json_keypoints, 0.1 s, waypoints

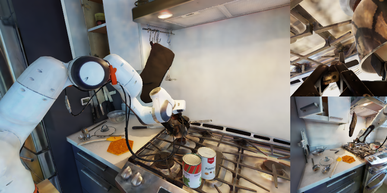R 787 -223 141, 61 -21 -77, 48 87 15, 49. Camera -4 -560 562, 75 61 -25, 61 -78 -8
{"arm": {"points": [714.3, -198.1, 233.3, 770.6, -252.9, 136.2, 803.8, -192.8, 146.3]}}

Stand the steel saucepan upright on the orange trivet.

{"arm": {"points": [721.9, -196.7, 227.3, 779.2, -252.0, 131.1, 811.9, -192.1, 140.9]}}
